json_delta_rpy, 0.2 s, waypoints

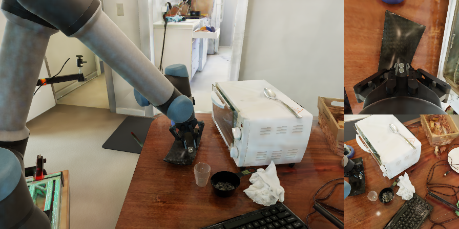R 546 214 36, 15 -11 -98, 92 -34 18, 27. Camera 231 -472 542, 30 84 -45, 94 -34 -1

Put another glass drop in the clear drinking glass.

{"arm": {"position": {"x": -0.7, "y": -0.3, "z": -7.0}, "rotation": {"roll": 0.2, "pitch": 0.1, "yaw": 0.0}}}
